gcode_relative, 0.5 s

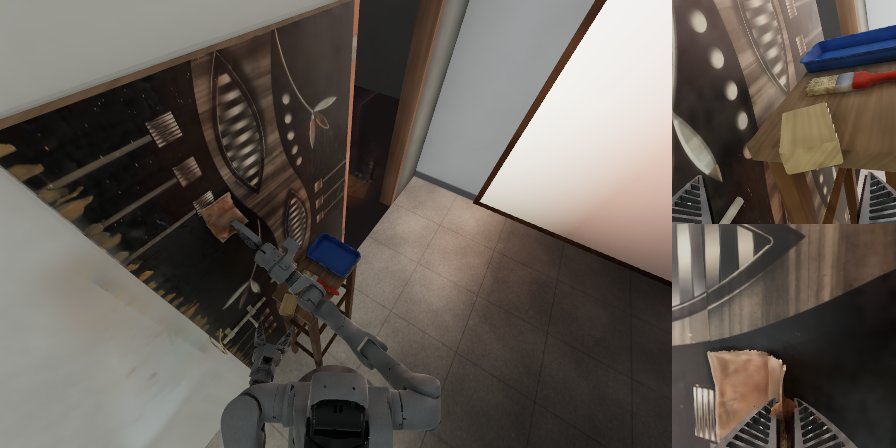R 461 354 223, 49 76 42, 22 35 -91, 10. L 284 261 -209, 93 0 -36, -11 -95 -28, 119. Camera -61 13 906, 62 2 -78, 4 -100 1

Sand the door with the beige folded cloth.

T1 G91 G1 X5.8 Y10.5 Z-52.9 A-0.9 B0.2 C-0.1 S3.9
